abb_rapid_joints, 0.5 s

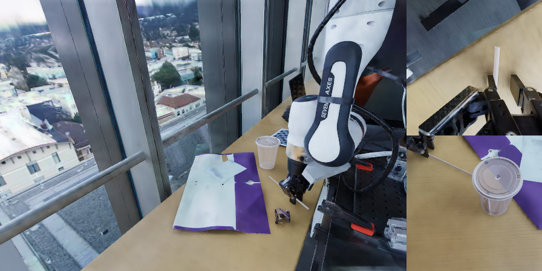R joints 2 45 -1 -136 9 182 23, 441 -2 13, 0 0 -100, 51 86 0, 25. Camera 317 596 520, 58 -70 -41, -79 -61 -9
MoveAbsJ [2.3,45.1,-0.7,-136.2,9.3,181.8,22.6], vmax, fine, tool0;
g_MoveTo 25.1;

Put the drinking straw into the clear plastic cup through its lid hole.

MoveAbsJ [2.6,44.5,-1.1,-136.8,9.3,181.6,22.6], vmax, fine, tool0;
g_MoveTo 0.1;
